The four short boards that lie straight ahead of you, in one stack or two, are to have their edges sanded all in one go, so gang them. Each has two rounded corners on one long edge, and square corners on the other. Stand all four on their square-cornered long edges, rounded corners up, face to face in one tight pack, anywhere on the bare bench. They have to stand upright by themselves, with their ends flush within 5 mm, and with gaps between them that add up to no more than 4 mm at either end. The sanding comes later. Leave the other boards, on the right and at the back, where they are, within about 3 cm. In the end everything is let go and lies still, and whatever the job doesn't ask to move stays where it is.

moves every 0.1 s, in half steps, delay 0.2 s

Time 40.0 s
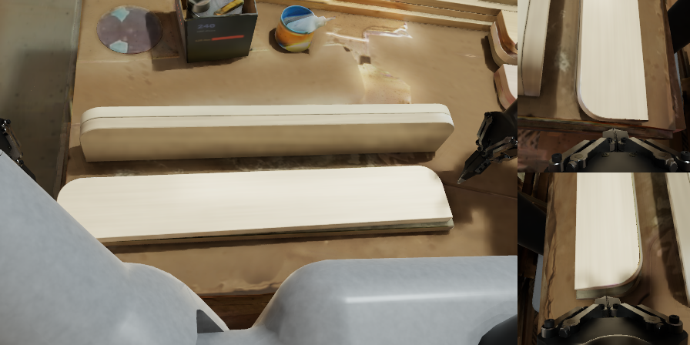C561 R605675344461583459489540591000e658554311 L444676325545585474512465407000e437542294

R500504497e491492504 L504500495
L505498496
Le492502493
hold
L504498499
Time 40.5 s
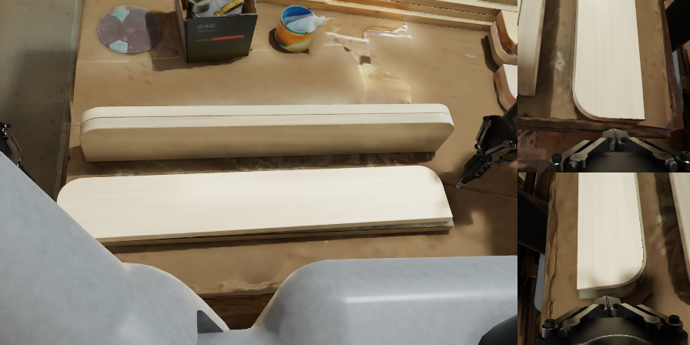C561 R605676343462582458490541591000e658553312 L444676324544586474511466407000e437542293

hold
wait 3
R502512499 L500512500
R500524497 L500524500
R501524494 L499526498
R496522498 L503524500
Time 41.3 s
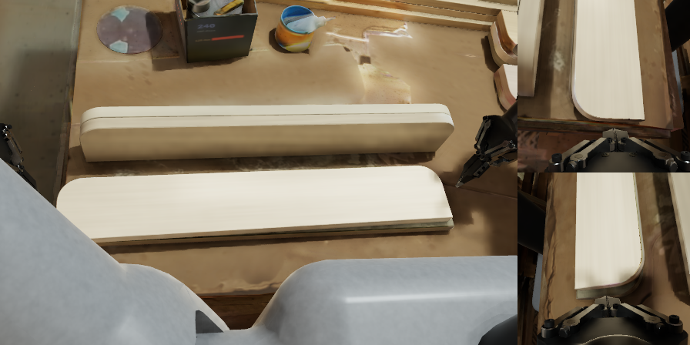C561 R605677343462583459490540591000e657554312 L445677324545586474511466407000e437542292

R490524500 L505526504
R493516500 L504518502
R489506498 L508510501
R483502501 L514504505
R478500497 L522502503e499500498
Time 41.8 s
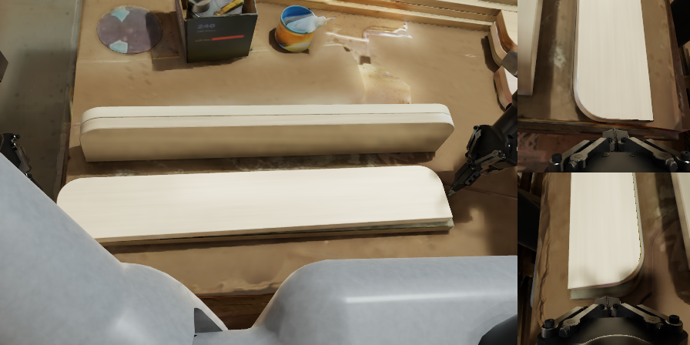C561 R604682342462583459490541591000e657556314 L446682324545586474511466407000e436545295

R475496494 L524500505e499500498
R476494495 L523498507
R474492495 L527496509
R474482495 L526488508
R474474495 L526480508502500493500
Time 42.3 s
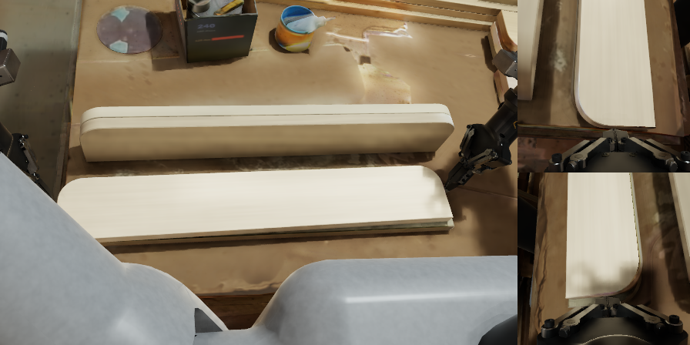C561 R601682342463583459491541591000e655555315 L448683324543586473512465407000e436545295

R475468497508498507500 L526474508511500494500
R476468495514498509500 L527474509518500497500
R476468495523498510500 L529472508526502495500
R478470497528500511500 L530472510532502496500
R480470500533498510500 L531472511536500498500
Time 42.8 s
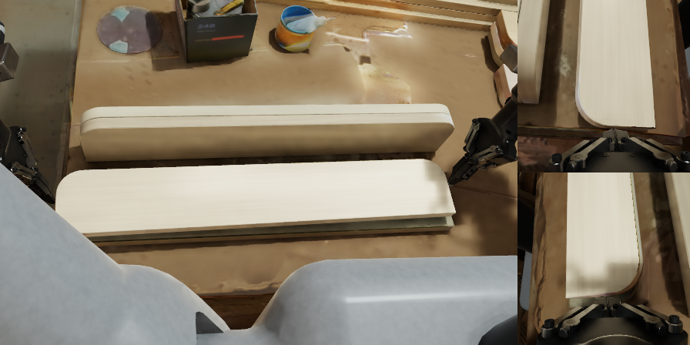C561 R602678344464587466491533594000e658552309 L448679326541589480513473405000e437540289

R481470502536498511500 L534472512539502498500
R481472505537498512500e562528403 L534474512540502497500e488480408
R481476505537498512500e560542401 L533478513540502497500e485490408
R480478507537498512500 L533480517540502497500
R482476509537496509500 L533480517539502498500
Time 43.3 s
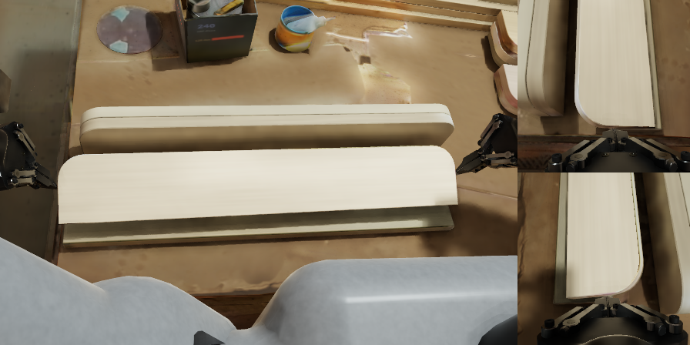C561 R603674348461592496490500599000e671553288 L449674330537592510512506401000e436532270

R483478511537496509500 L535480516538502496500
R481480512538496511500 L535482516538502496500
R482482509537496512500 L533484517539502498500
R482482506536496511500 L533486517539502498500e479524443
R483484508536496508500 L535488516538502496500e475532451
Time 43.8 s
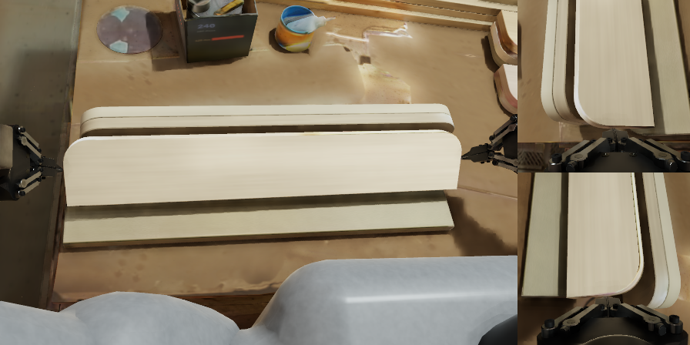C561 R604670354457586528490465593000e677557269 L451670336534585541510541409000e434532254

R482488506534496509500 L533488517538502496500
R478492497519496508500 L530492507522502496500
R478492494520496507500 L529494505522502496500
R478486504534494509500 L530488513534504499500
R478492501536496511500 L530494510539502498500
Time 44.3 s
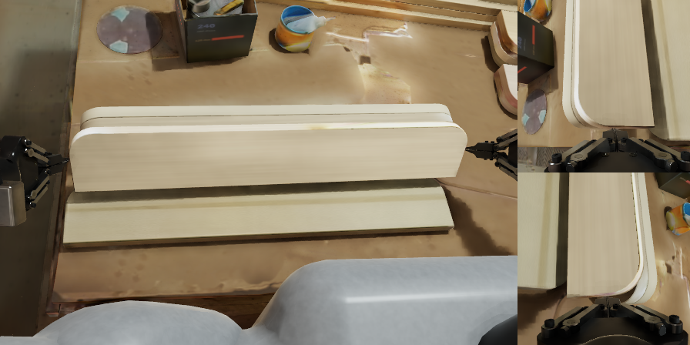C561 R606668358455573551491440579000e676553263 L452668340531570564507565425000e429538245

R478496501533496510500 L530496510538502496500
R476496495519496508500 L528498504522502496500
R475498494519496508500 L526498505522504496500
R474492502530494510500 L524490512532504499500
R476498495522494509500 L526498505522504496500
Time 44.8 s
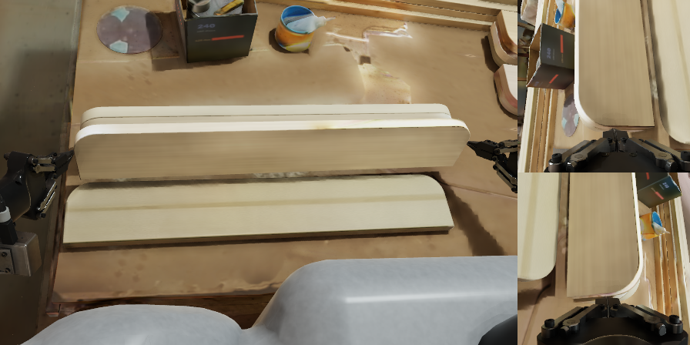C561 R607667362453555569492420559000e677557263 L453667343530551581504584446000e422548243

R477502493510496507500 L526502501512504496500
R474500492508496507500 L524500502510504497500
R474504492508496507500 L524504499509504496500
R474502492508494507500 L524504499509504496500
R474502492506494505500 L524504499509504496500
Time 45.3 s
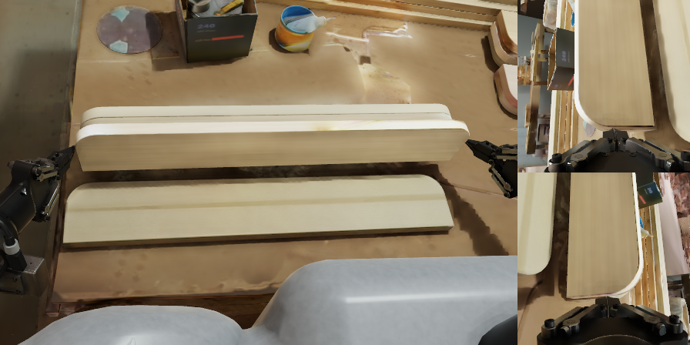C561 R607669363452544576494412547000e680563265 L453668345529539588502591459000e417557243

R474502492506494505500 L524504499509504496500
R474502492509496506500 L524504499509504496500
R474502492509496506500 L524502499509506496500
R474502492508494507500 L523502497509506496500
R474500492508494507500 L523504497509504496500
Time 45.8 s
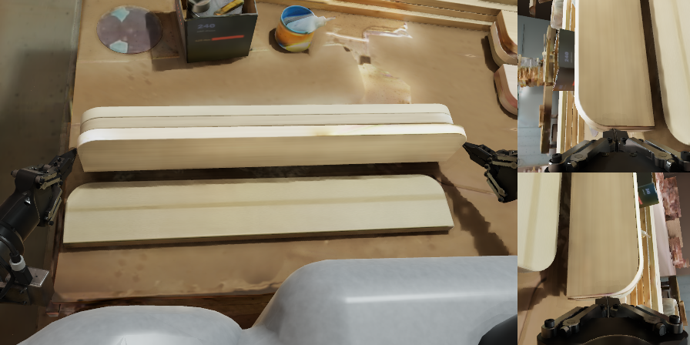C561 R607671363452538579494409541000e682569266 L454671345529533590502594465000e414564244

R474498492505494506500 L524502499505504496500
R474494492502496506500 L524498499502504496500
R474490492502496506500 L524492499502504496500
R474490492502494506500 L524492499502504496500
R474490492501494504500 L524492499504504495500
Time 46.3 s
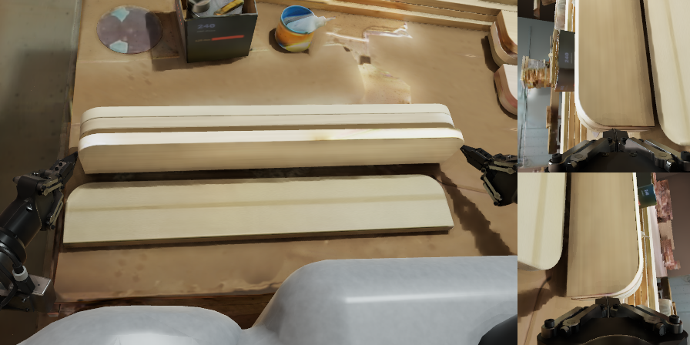C561 R607673363451535580494407537000e683573267 L454673345529530591501595468000e413568245

R474490492501496504500 L524490499504504495500
R474490492501496504500 L524492499502504496500
R472490493500494507500 L523492497502504496500
R472490493500494507500 L523492497502504496500
R474490492501496504500 L524492499502504496500
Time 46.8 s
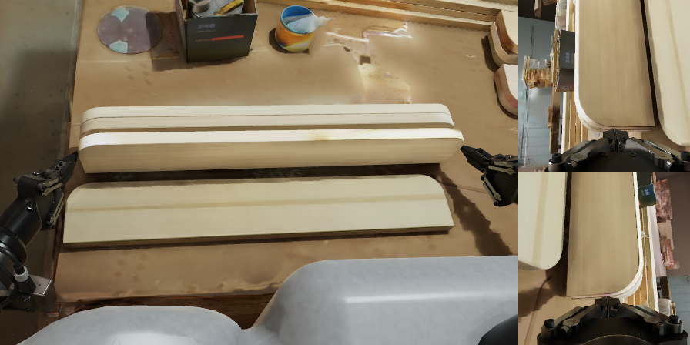C561 R607673363451535580494407537000e683573267 L454672345529529591501595469000e413568245

R474488492501496504500 L524492499502504496500
R472488493502494506500 L524492499501504494500
R474490492502494506500 L524492499501506494500
R474490492501496504500 L524490499502506496500
R472490493499496506500 L523490500502504496500
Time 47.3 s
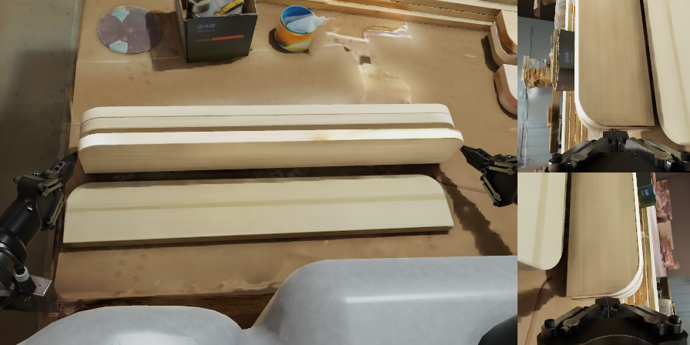C561 R607673363451535580494407537000e683573267 L453673345528530591501595469000e413568245

R471490492500494507500 L522490499502504496500
R472488493502494506500 L522490499502504496500
R472488493502494506500 L523490500502504496500
R472488493501494504500 L523490500502504496500
R472488493501494504500 L523490500502504496500
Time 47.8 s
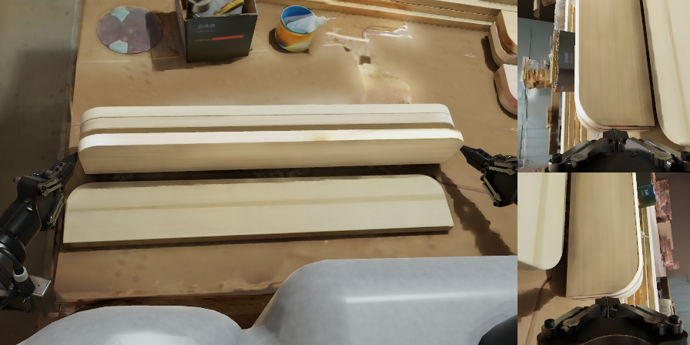C561 R607673363451535580494407537000e683573267 L454673345529530591501595469000e413568245

R472486499501496504500 L522490506502504496500
R471484505502496506500 L521488511502504496500
R469482509502496506500 L521486514504504495500
R470484507502494506500 L521486511504504495500
R472486506502494506500 L523490510504504495500
R472490503502494506500 L521492511504504495500
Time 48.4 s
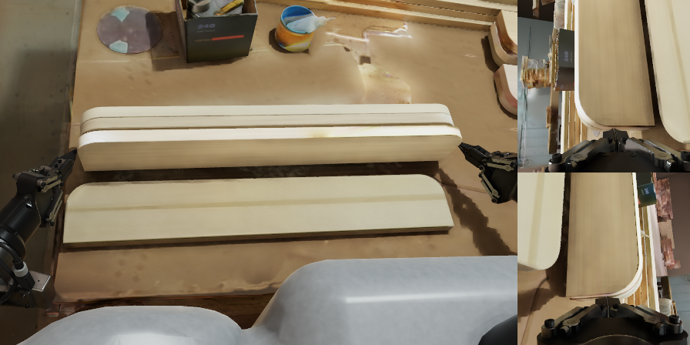C561 R607673365451535580494407537000e683574267 L453673346529530591501595468000e413568245

R472492503502496506500 L521494511504504495500
R473494501501496504500 L522494509502504496500
R473494498501494504500 L524496505502506496500
R473494498502494506500 L524496505504506495500
R475496497502494506500 L522498503504504495500
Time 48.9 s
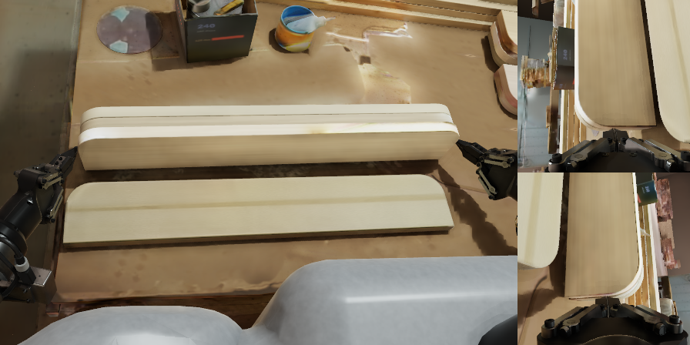C561 R606674366451535580494407538000e684576267 L453674348529530591501595468000e412570245

R476496495502496506500 L521498501504504495500
R477498493501496504500 L522498499502504496500
R477498493501494504500 L522498499502504496500
R481498495501494504500 L518498501502504496500
R483498498501496504500 L516498501502504496500
